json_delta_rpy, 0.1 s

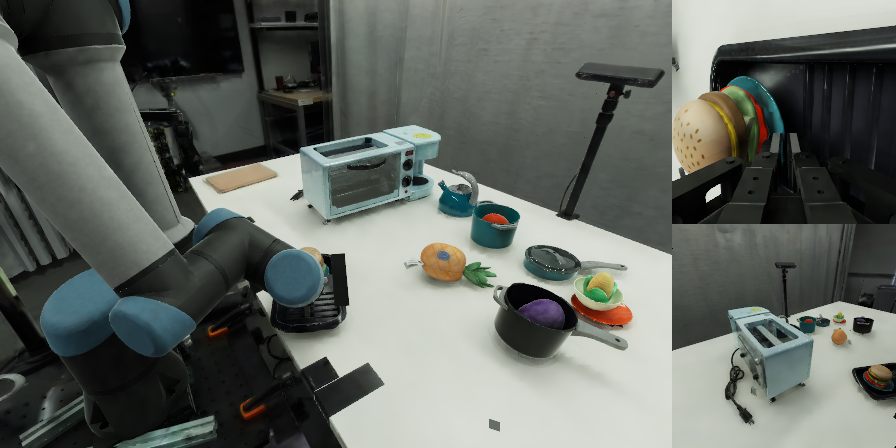R 343 38 39, 34 65 -68, -31 -60 -74, 5. Camera 121 -479 512, 44 75 -50, 85 -53 -5

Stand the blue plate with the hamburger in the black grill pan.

{"arm": {"position": {"x": -0.2, "y": 0.3, "z": -3.0}, "grip": 0.00}}
